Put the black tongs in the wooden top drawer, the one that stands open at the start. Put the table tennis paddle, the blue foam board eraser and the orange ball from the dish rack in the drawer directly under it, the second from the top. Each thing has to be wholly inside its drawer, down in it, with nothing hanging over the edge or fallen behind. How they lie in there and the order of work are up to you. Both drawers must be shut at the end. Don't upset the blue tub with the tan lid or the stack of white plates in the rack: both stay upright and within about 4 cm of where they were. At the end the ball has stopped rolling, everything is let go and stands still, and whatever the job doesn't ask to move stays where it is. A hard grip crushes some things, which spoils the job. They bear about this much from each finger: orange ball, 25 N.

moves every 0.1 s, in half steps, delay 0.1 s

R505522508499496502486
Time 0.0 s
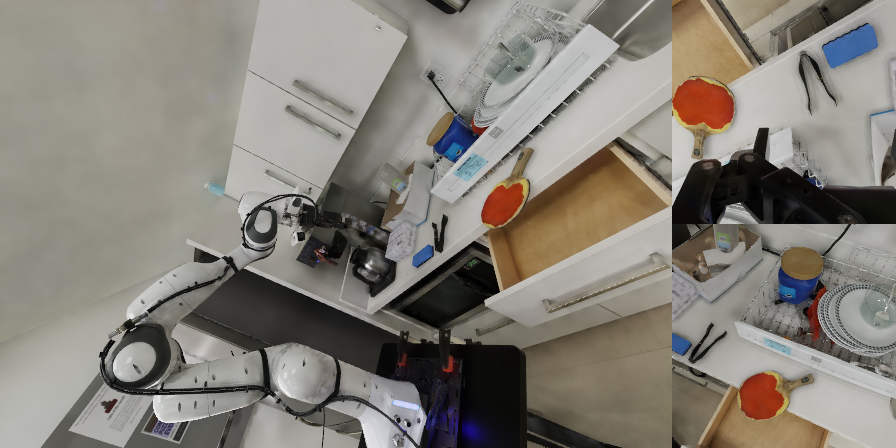C509 R439545463520597515447498585088e345462367

R513544516497494503486
R525582531494488504489
R537614544493482506500
R544638553491478507500
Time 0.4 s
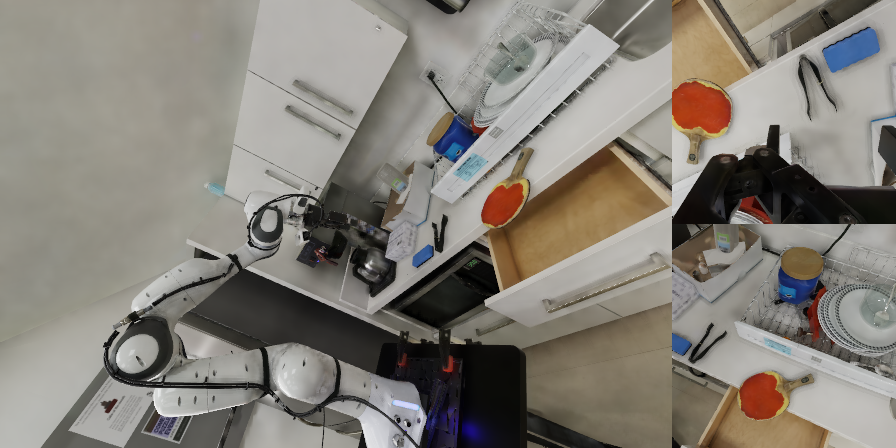C509 R440551465518598513446498584074e349461371

R549650557490476509500
R555650559490474509500
R560644563490474509500
R564642564491474507500
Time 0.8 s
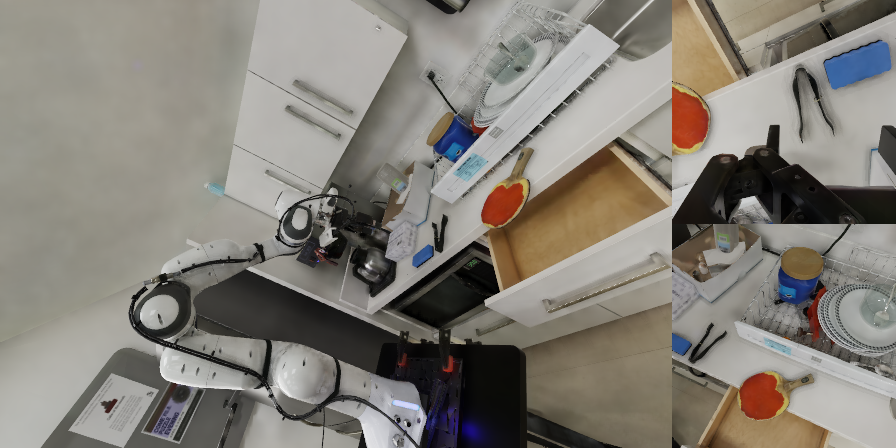C509 R445573471511599510437499578074e364459385

R563642566489474507500
R563644566489474507500
R563644566489474507500
R564640564491476507500
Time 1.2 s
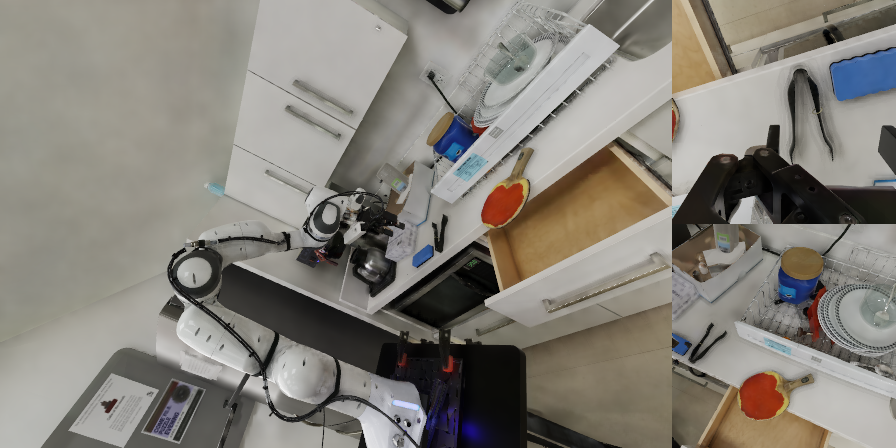C509 R451594479505600506429500570074e382464401

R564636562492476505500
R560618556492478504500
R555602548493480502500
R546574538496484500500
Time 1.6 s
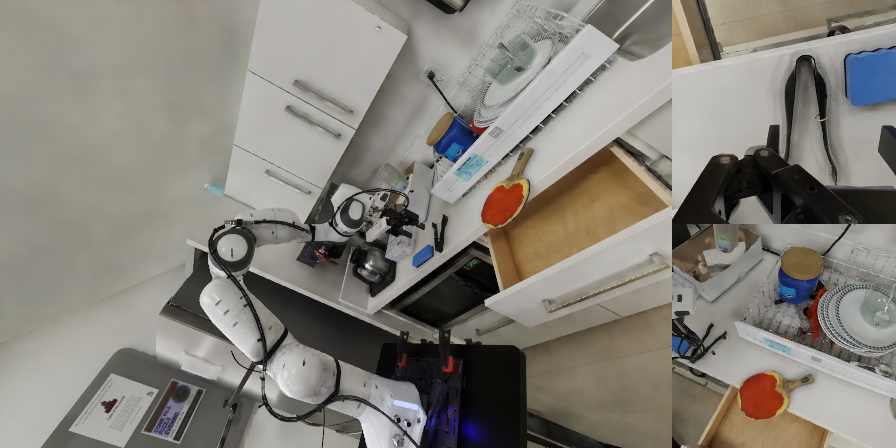C509 R457613486500600502422499563074e396474414

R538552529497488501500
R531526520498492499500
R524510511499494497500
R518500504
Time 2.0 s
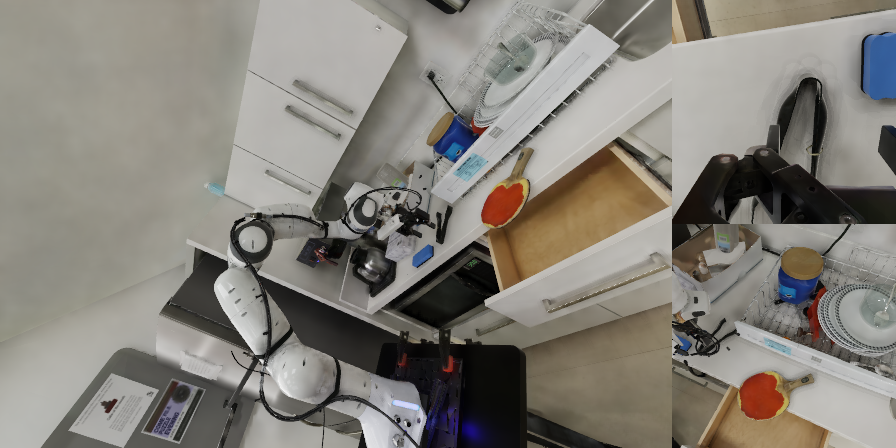C509 R460622490499600500420499559074e402481420

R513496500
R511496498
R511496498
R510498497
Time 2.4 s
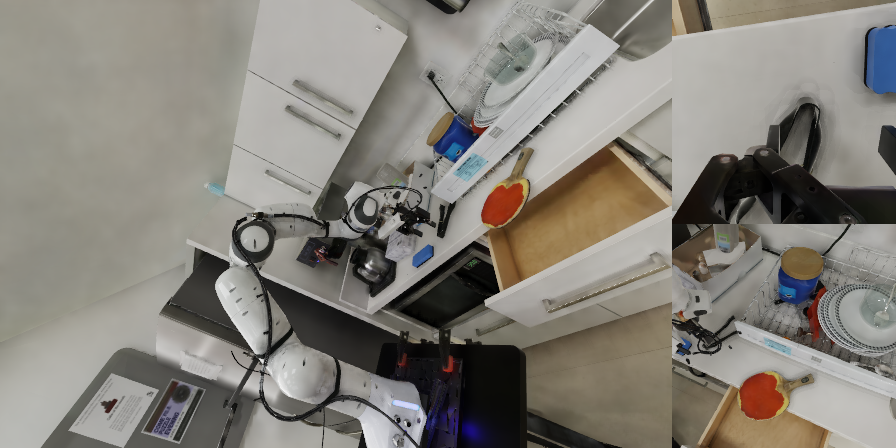C509 R461622491499600500419499559074e403482421

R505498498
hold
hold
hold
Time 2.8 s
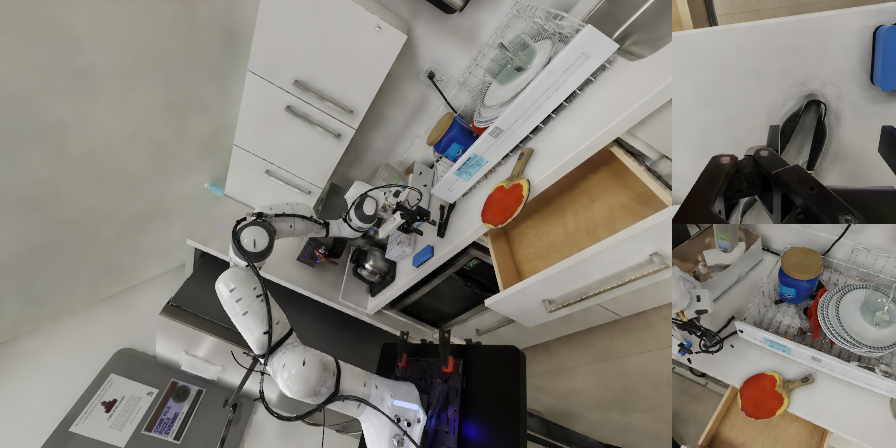C509 R462622491500600500418500558074e403482421

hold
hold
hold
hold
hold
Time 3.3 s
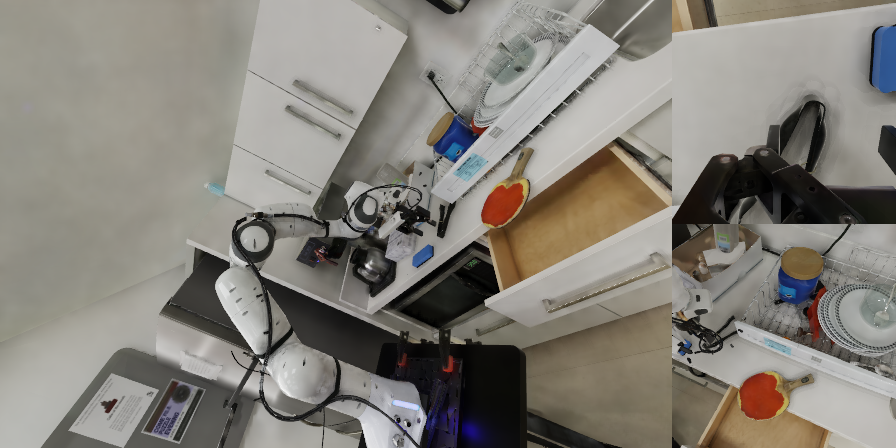C509 R462622491500600500418500558074e403482421

R511500506500510500500
R523500513500518500500
R535500520500528500500
R542500526502534501500
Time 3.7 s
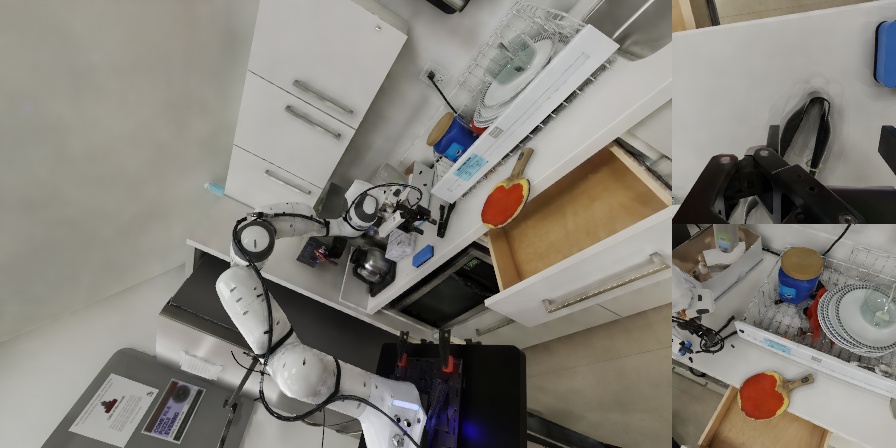C509 R464621491500600499420501560074e403483421

R540504530501534503500
R536508530501534503500
R527528531501526503500
R521546529501518503500
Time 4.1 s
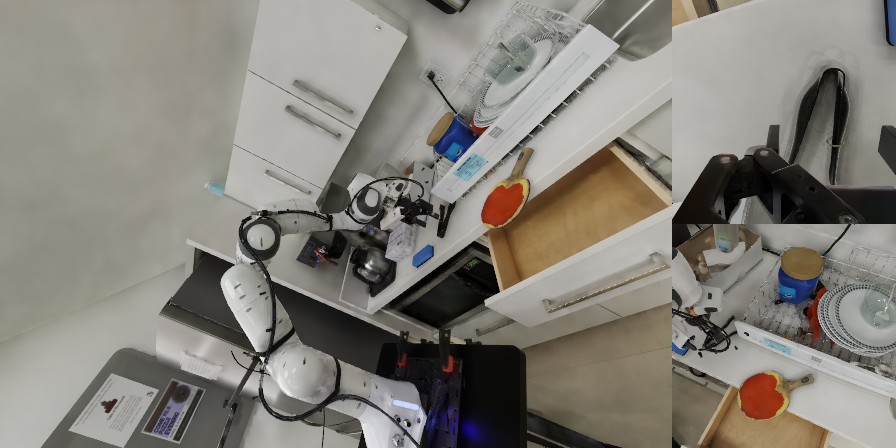C509 R471621494501600499429501571074e405486424

R511560523501512503500
R506566517503510503500
R503558514504508501500
R505548515504508500500
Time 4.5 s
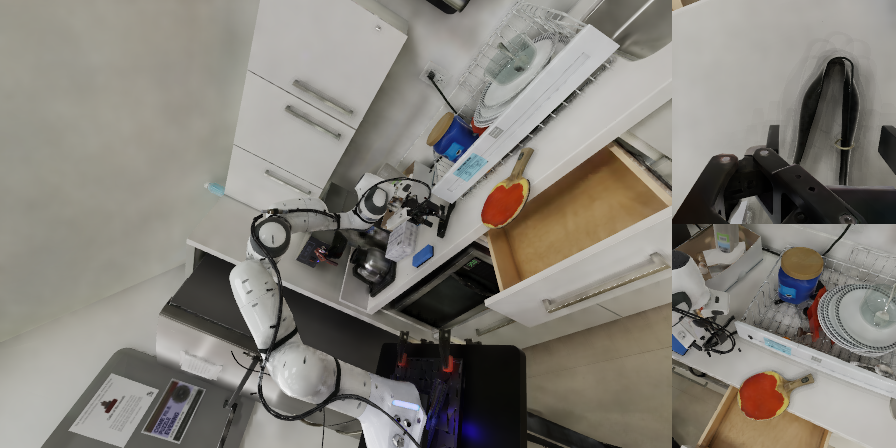C509 R472629495499600497432502573074e408491427

R503528514507508498500
R502514511507508498500
R498504510507508498500
R497500507507508498500
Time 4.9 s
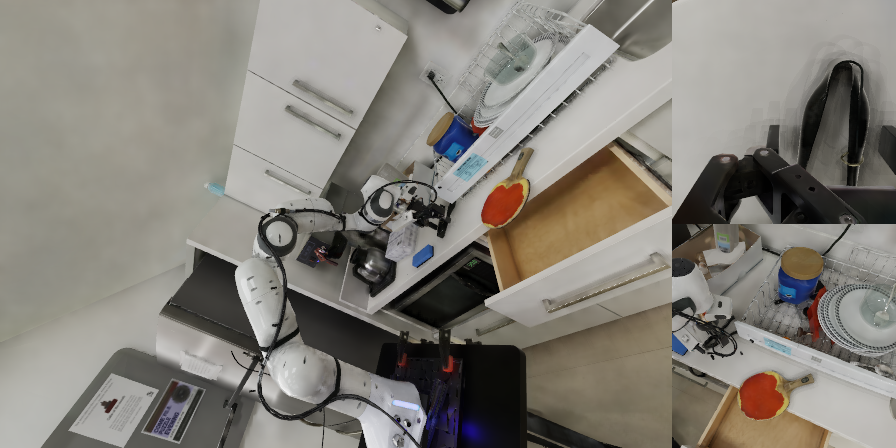C509 R472633495499600497432502573074e410494429

R496500505507508498460
R492500504507508498460
R492500504507506498460
R492500504507506498460
